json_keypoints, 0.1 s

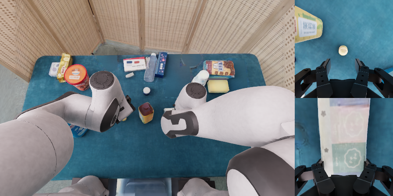R 374 -173 29, 0 0 -100, -100 -4 0, 66. L 360 121 119, 0 0 -100, -66 75 0, 51. Camera 147 -11 849, 37 0 -93, 2 -100 1
{"right": {"points": [373.6, -173.8, 148.6, 417.0, -171.5, 28.7, 330.8, -175.3, 28.5]}, "left": {"points": [359.5, 120.9, 238.5, 336.6, 147.7, 118.4, 383.5, 94.2, 118.6]}}

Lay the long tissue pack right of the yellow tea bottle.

{"right": {"points": [372.8, -174.3, 147.7, 425.5, -171.6, 27.8, 320.6, -176.2, 27.6]}, "left": {"points": [359.5, 120.9, 238.4, 336.5, 147.7, 118.4, 383.4, 94.3, 118.5]}}
